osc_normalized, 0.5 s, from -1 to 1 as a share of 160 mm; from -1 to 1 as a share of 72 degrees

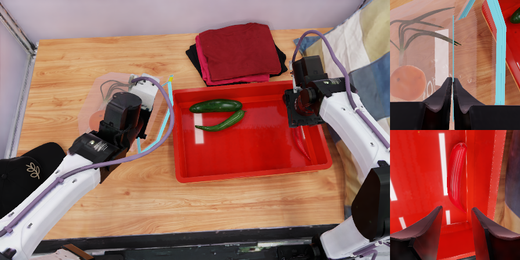R 355 -307 104, 33 -21 -92, -2 -98 21, 36. L 368 146 167, 79 -16 -59, -34 -92 -21, 2. Camera 11 17 866, 40 -2 -92, -5 -100 0

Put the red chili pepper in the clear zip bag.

[0.047, -0.014, -0.210, 0.000, 0.006, 0.006, 0.21, 0.000, 0.000, 0.000, 0.000, 0.000, 0.000, 1.00]
